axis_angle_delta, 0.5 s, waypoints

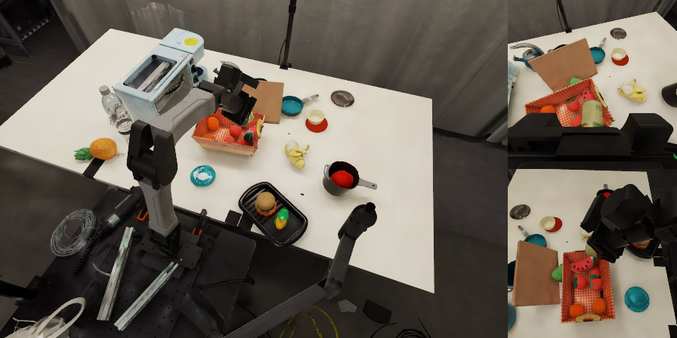R 459 -67 202, 61 -18 -77, -29 -96 -1, 39. Camera -144 -339 918, 51 19 -84, 34 -94 0

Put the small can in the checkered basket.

position: 3.3 9.1 -0.8; rotation: 0.02 0.36 0.93 15.7; gripper: 3.4
